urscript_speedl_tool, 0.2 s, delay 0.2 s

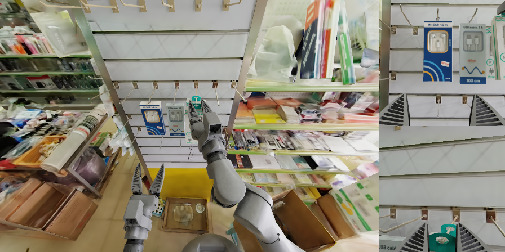R 25 293 467, -20 -15 97, 98 -1 20, 39. L -170 507 311, 1 -12 99, 100 1 -1, 94. Camera 1901, -1 66 75, 100 1 0

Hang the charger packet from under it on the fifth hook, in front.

speedl(in_tool([-0.013, 0.012, 0.034, -0.08, 0.36, -0.10]), a=5) # right
rq_move(183) # right
speedl(in_tool([0.000, 0.000, 0.000, 0.00, 0.00, 0.00]), a=5) # left
rq_move(52) # left
